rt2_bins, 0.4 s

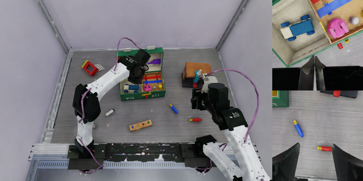R 208 -273 215, 76 7 -64, 9 -100 0, 59. L 350 31 159, 39 -14 -91, -38 -92 -2, 0. Camera -159 17 955, 50 2 -87, 0 -100 -2

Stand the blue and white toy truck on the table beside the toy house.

0 128 128 128 128 128 128 83 145 131 115 131 139 19 135
